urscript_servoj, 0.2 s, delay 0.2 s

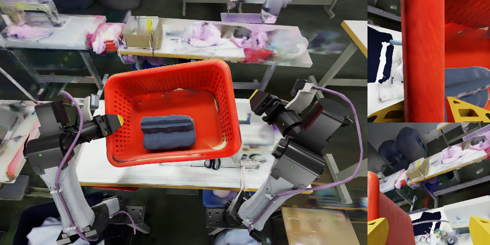R joints -34 80 143 -81 -46 17, 238 -268 895, 95 23 -20, 10 -87 -48, 70. L joints 17 70 118 -90 49 -10, 213 185 791, 69 -57 -44, -22 -75 63, 24. Camera -135 -45 1306, 56 2 -83, 4 -100 0
servoj([-0.5975, 1.3892, 2.5028, -1.4097, -0.8107, 0.2984]) # right
rq_move(63) # right
servoj([0.3036, 1.2216, 2.0613, -1.5763, 0.8544, -0.1770]) # left
rq_move(189) # left

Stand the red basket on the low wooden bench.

rq_move(62) # right
servoj([0.2989, 1.2145, 2.0530, -1.5851, 0.8201, -0.1488]) # left
rq_move(255) # left
